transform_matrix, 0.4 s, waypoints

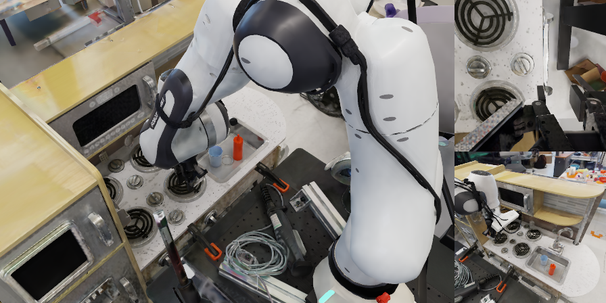R 456 64 193, -5 5 -100, -100 -2 5, 32. Camera -54 425 1077, 45 -45 -78, -71 -71 0
matrix: 0.013 -0.999 -0.052 0.456 -0.999 -0.016 0.046 0.064 -0.047 0.052 -0.998 0.193; gripper: 0.032

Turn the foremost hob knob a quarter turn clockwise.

matrix: 0.449 -0.893 -0.007 0.486 -0.894 -0.449 -0.005 0.091 0.001 0.008 -1.000 0.080
